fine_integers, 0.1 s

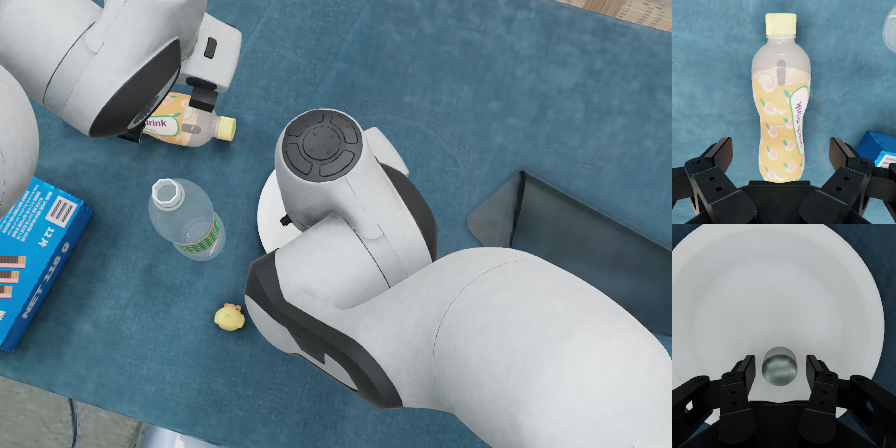R 462 74 24, 0 0 -100, -60 -80 1, 46. L 534 328 103, -4 27 -96, -99 -12 1, 85. Camera 262 -6 992, 21 7 -97, 32 -95 0
46217,7363,2393,29737,-9958,-13,4610,53397,32769,10324,-22083,19537,3169,8468

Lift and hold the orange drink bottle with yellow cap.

46069,7364,2431,29824,-9995,-46,4621,53242,34155,5300,-22070,19550,2896,8500
